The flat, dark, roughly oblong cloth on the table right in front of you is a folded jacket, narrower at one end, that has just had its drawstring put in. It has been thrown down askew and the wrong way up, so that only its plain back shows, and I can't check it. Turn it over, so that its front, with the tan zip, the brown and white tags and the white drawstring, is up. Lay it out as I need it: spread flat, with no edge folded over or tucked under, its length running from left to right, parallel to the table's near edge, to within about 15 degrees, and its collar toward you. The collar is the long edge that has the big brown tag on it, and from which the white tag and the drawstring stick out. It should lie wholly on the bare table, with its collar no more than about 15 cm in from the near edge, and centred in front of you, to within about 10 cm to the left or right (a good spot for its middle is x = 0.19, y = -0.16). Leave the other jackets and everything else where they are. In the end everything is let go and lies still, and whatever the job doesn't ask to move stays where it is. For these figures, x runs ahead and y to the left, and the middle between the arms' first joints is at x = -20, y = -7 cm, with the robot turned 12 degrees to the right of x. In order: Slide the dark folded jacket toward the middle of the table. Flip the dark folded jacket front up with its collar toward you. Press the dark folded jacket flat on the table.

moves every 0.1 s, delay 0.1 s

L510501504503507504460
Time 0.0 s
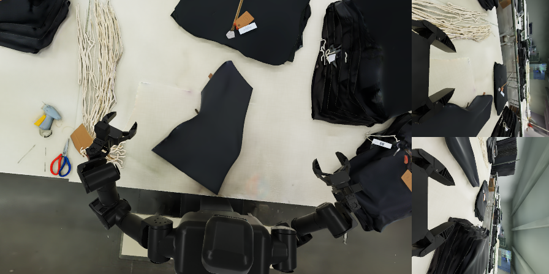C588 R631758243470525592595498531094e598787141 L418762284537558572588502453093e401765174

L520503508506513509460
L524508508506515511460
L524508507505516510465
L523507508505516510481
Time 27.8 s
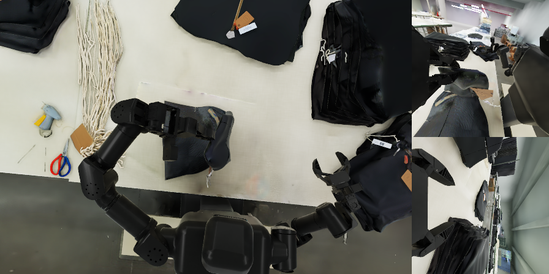C588 R631758243470525592595498531094e598787141 L511725256574564478433574489010e412709219

L526526498500503504492e517512514
L526525496500504504492e518513514
L527526495501503504492
L527527496501502505492
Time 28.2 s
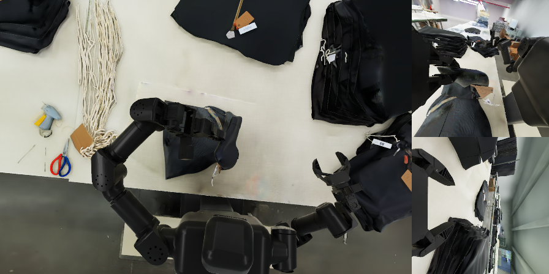C588 R631758243470525592595498531094e598787141 L522734255570568476429570493010e419712224

L526527495501503506492
L526527494501502506492
L526528494501501507492
L526528493501501507492
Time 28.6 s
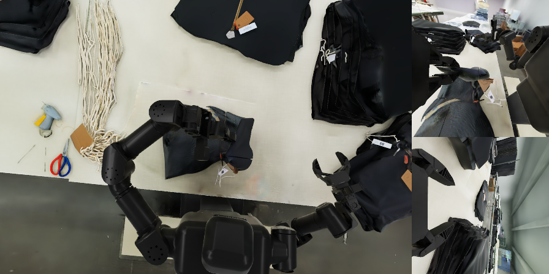C588 R631758243470525592595498531094e598787141 L534745253563574476423564497010e428713229

L527527492501500508492e521506509
L526526492502499509492e522505509
L527524491502499509492
L527523491502499510492
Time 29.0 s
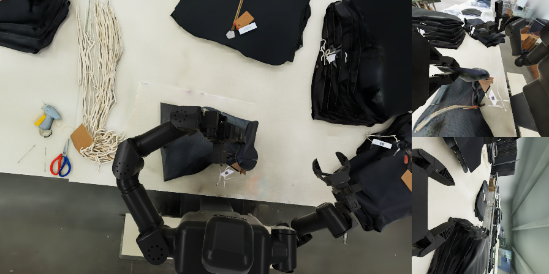C588 R631758243470525592595498531094e598787141 L544753251555581479417556496010e436713232

L528523491503499512492
L528521491504499512492
L528520491503498512492
L527519491503496511492e536500505
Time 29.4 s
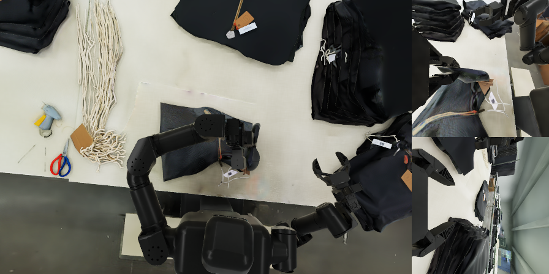C588 R631758243470525592595498531094e598787141 L555762247542589484409542496010e449711235

L524516492503496510492e534502503
L517511493501498507492
L514509496501498506492
L512509498501497506492
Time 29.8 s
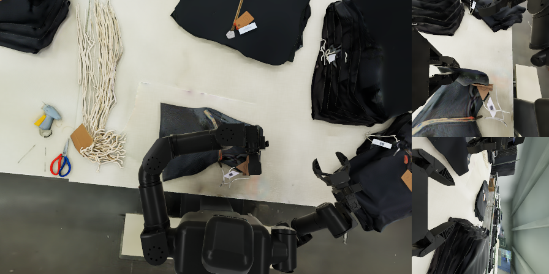C588 R631758243470525592595498531094e598787141 L563767245532594488405531493010e460711236

L512507496501498506492
L509505497501498505492
L507504498501498504492
L506504499501498503492
